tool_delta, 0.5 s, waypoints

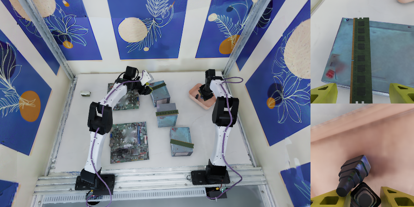R 339 972 665, 1 97 24, 44 21 -87, 27. L -31 877 671, 69 63 36, 45 2 -90, 46. Camera 1002, 1 85 53, 100 -1 0

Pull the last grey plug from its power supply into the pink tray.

R500500500500500500511 L487496507499499499499
